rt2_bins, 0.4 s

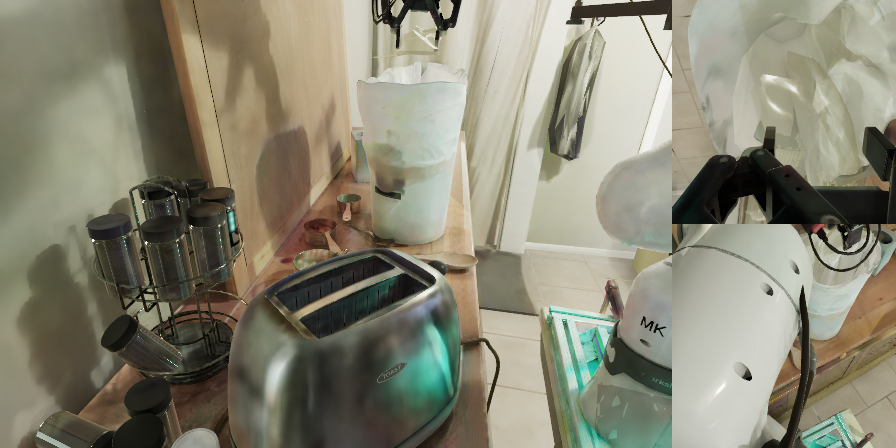R 386 -329 383, 6 -28 -96, 100 -3 7, 66. Camera 272 532 426, 28 -86 -43, -95 -30 -2

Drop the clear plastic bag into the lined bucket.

0 128 119 120 121 126 123 91
